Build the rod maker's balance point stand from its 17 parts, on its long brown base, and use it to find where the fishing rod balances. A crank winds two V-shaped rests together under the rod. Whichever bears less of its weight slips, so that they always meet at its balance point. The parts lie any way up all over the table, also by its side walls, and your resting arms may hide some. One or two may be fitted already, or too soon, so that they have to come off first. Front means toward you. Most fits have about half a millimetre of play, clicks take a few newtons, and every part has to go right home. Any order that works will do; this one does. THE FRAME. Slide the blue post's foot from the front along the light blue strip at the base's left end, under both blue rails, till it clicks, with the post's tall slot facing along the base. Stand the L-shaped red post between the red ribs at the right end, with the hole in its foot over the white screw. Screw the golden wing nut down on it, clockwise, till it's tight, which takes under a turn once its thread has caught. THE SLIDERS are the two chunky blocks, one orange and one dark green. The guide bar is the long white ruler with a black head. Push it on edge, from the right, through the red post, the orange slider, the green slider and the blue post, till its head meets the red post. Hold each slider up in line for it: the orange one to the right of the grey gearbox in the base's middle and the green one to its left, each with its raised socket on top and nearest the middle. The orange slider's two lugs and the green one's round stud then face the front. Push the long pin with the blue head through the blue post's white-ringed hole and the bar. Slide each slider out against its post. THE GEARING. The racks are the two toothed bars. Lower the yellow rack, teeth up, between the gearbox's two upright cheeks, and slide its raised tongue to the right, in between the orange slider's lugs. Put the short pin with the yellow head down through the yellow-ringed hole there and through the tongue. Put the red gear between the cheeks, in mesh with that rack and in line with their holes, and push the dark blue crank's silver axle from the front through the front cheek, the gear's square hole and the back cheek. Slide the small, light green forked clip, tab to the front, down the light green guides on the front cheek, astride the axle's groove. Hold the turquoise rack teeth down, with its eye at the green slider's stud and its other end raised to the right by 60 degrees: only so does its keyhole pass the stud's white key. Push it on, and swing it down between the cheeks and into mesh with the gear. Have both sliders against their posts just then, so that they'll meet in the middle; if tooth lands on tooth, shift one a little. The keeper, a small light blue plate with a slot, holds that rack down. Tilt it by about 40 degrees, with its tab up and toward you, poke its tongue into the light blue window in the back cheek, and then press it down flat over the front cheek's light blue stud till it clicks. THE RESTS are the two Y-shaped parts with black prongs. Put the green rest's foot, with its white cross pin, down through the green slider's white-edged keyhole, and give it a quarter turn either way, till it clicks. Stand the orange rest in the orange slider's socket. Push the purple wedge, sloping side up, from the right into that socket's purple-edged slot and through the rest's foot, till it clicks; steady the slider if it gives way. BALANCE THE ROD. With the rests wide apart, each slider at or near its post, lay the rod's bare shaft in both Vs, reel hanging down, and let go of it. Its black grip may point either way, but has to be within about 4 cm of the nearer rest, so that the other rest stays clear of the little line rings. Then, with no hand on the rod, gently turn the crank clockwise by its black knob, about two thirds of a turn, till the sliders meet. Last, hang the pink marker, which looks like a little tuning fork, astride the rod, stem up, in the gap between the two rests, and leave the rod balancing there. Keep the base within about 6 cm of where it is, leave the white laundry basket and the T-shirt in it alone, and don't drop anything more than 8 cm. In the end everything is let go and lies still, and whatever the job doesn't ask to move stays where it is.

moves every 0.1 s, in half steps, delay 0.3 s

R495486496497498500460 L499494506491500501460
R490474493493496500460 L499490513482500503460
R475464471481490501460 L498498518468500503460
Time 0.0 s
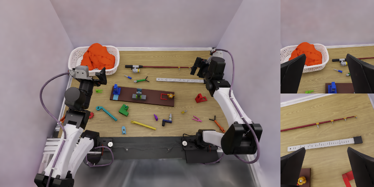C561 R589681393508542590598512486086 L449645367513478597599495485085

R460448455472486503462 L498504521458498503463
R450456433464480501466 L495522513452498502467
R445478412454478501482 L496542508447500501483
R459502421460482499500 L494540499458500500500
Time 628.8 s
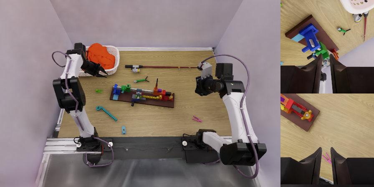C561 R580685358471577557589500545018 L445701394540588524538460583016

L424564441439448507500
L441554439446458507500
L452554436449468507500
L464550432453476506500
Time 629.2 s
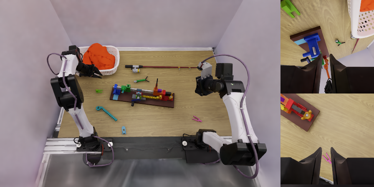C561 R580685358471577557589500545018 L434707395534592520517473595016

L468552432455480505500
L470550430456482504500
L476544431459484505500
L485536434462488502500
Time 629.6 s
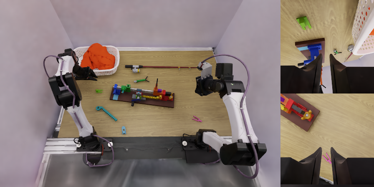C561 R580685358471577557589500545018 L428713394530594516508481598016

L495536435464490501500
L498536435466492500500
L498540435466492500500
L500542434466492500500
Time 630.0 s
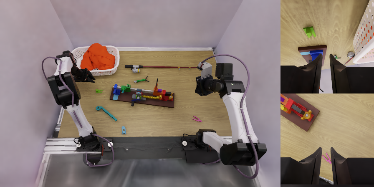C561 R580685358471577557589500545018 L423717393528595513504486599016

L500546431466492500500
L503544432466492500500
L502536434467492499500
L504530436467492499500
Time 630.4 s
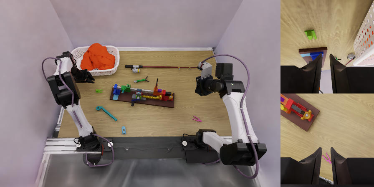C561 R580685358471577557589500545018 L422719393527596512503487599016

L504528436467492499500
L505526435467492499500
L507526434466494497500
L506522439469494498500
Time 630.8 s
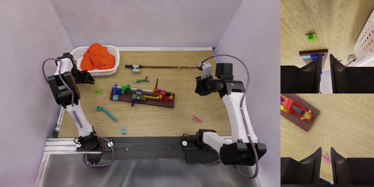C561 R580685359471576558589500545018 L422720393527596512503487599016

L507512451475496496500
L508504463480496497500
L509498474488498496500
L508496484493500497500
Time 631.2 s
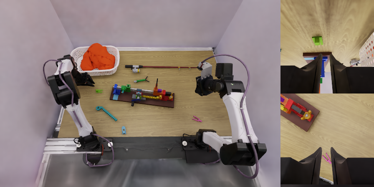C561 R580685359471576558589500545018 L422723388526597504501495600016

L506496491
L503496498
L501496502
L502496503
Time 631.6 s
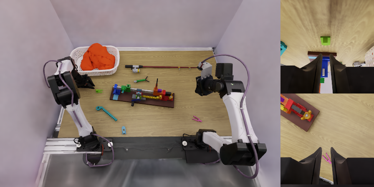C561 R580685359471576558589500545018 L422724384527596499500501600016

L501496504
L501496504
L501496504
L501496504
L501496504
L501496504
L501496504
L506512505503500500510
L509526506503500500510
L511528505503500500507
L507528507
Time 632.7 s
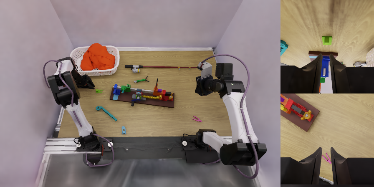C561 R580685359471576558589500545018 L422724384527596498500502600019

L508526511
L509526513
L511528512
L508524511
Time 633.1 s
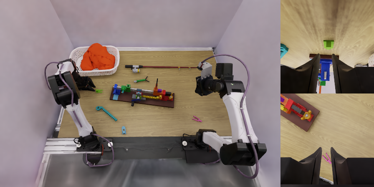C561 R580685359471576558589500545018 L423727383527596498500502600025

L510526510
L509526509
L510530507
L509526506
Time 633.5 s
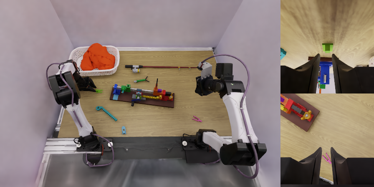C561 R580685359471576558589500545018 L423729384527596500500500600025

L509522506
L507518507
L508518504
L508518504
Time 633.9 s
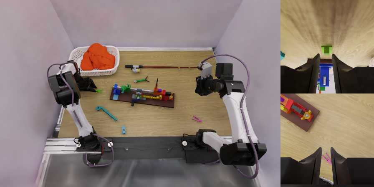C561 R580685359471576558589500545018 L424731384526596500500500600025

L508518504
L507516503
L504510502
hold
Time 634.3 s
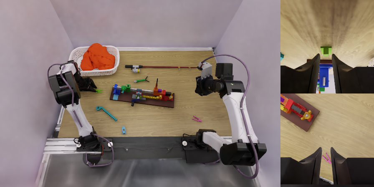C561 R580685359471576558589500545018 L424732385526596500500500600025

hold
hold
hold
hold
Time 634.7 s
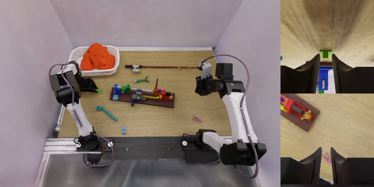C561 R580685359471576558589500545018 L425733385527596500499501600025

L500498500500500500474
L500498500500500500474
L500498500500500500485
L500498500500500500491
L499498498500500500491
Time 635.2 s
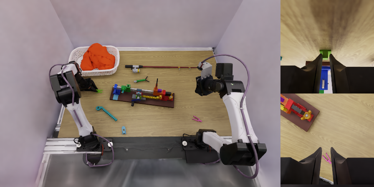C561 R580685359471576558589500545018 L425733385527596500499500600010

L499498498500500500491
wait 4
L499490498
L499482498
L500474500
L500468500
L500468503
L497470507
L497472507
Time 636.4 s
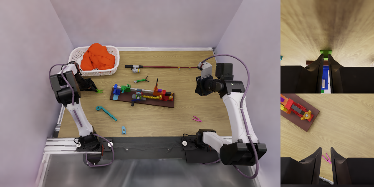C561 R580685359471576558589500545018 L425733384528596498499502600010

L496474508507500503491
L496474508507500503491
L497474510507500503491
L497478510507500503491
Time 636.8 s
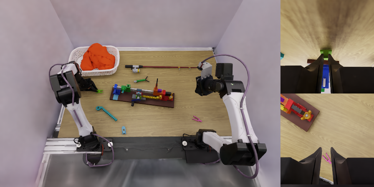C561 R580685359471576558589500545018 L425732383528596497499503600010

L497484507
L498496501
hold
L500504497
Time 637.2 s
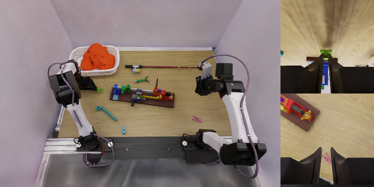C561 R580685359471576558589500545018 L425729385527596501499500600010

L500506497
L500504497
L500504497
L500504497
L500504497
L502504499
L502504499
L501488502498502501491
L501470504500506503491
L508440514506518508491
L515412524512528514491
L526402526517540520491
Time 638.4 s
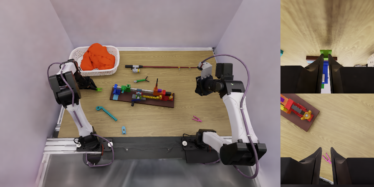C561 R580685359471576558589500545018 L425728385527596500499500600010

L531400520517548524491
L533408511517552527491
L531416505515552528491
L531424502515552531491
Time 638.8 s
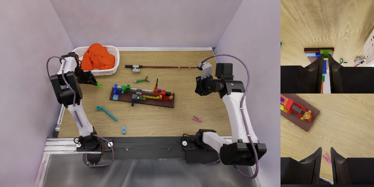C561 R580685359471576558589500545018 L429716390521598505513492599010

L531426502515552531491
L531426502518552532491
L532424504520552532491
L533426501520552532491
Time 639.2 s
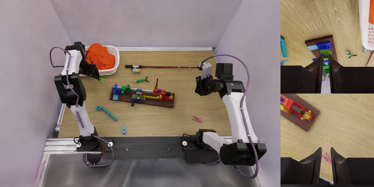C561 R580685359471576558589500545018 L436704392512599509538487592010

L536426502522552534491
L537428501524550534491
L537428501524550534491
L537428501526550533491
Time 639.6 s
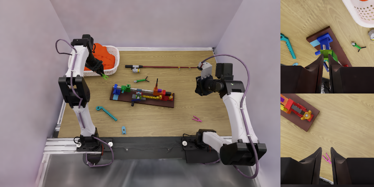C561 R580685359471576558589500545018 L443696393505599515558485580010

L538426505529548534491
L540428504530548535491
L543426501530546535491
L546424502533546536491
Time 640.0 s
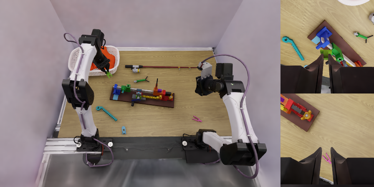C561 R580685359471576558589500545018 L453686392497597525580487559010

L546424502534544534491
L547424501538542532491
L550420501540540533491
L555418505545538529491
